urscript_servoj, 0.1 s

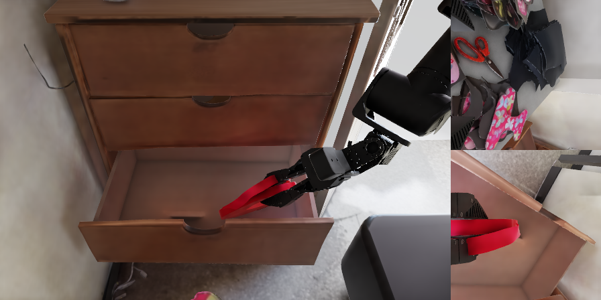R joints -6 -25 48 -71 -21 20 -28, 424 -212 -171, 69 -9 -72, 33 -85 42, 17. L joints 22 23 47 -129 2 49 -68, 371 436 200, 73 -34 -59, -42 -91 0, 108. Camera 518 222 409, 0 -70 -71, -100 0 1
servoj([-0.1035, -0.4307, 0.8321, -1.2418, -0.3645, 0.3472, -0.4894]) # right
rq_move(214) # right
servoj([0.3850, 0.3952, 0.8275, -2.2436, 0.0346, 0.8537, -1.1881]) # left
rq_move(0) # left

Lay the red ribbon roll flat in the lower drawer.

servoj([-0.1653, -0.4285, 0.9332, -1.1520, -0.2436, 0.3888, -0.4865]) # right
rq_move(255) # right
